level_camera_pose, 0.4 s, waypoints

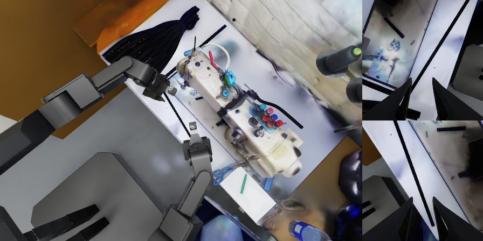R 56 931 109, -4 91 42, 98 -4 19, 42. L -65 927 303, 41 90 -17, -45 4 -89, 43. Camera 980, 0 98 21, 100 0 0
R514733277496591542598496519042 L484732326541590483455504411043

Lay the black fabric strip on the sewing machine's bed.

R512734282491593536596500526042 L487733326534592480448500415042
